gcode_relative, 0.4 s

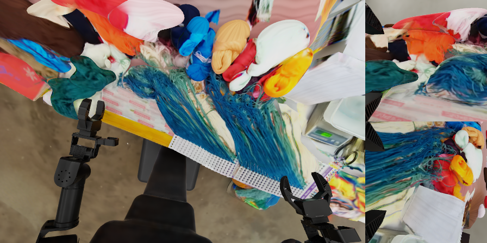R 262 -443 233, 76 29 -58, 37 -93 1, 94. L 344 358 94, 98 -2 -19, -19 0 -98, 94. Camera 475 17 745, -24 -4 -97, 21 -98 -1

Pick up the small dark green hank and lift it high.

T2 G91 G1 X5.7 Y3.5 Z-16.2 A0.0 B0.0 C0.5 S84.5
